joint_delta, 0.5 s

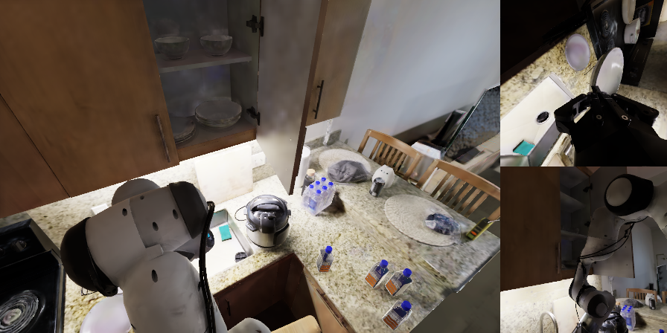R joints 23 22 -14 -140 105 136 -60, 481 166 302, 30 65 -69, 32 62 72, 5. Camera -94 -19 1199, 73 -29 -62, -36 -93 1

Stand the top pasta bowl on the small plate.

R581737583644736511346495
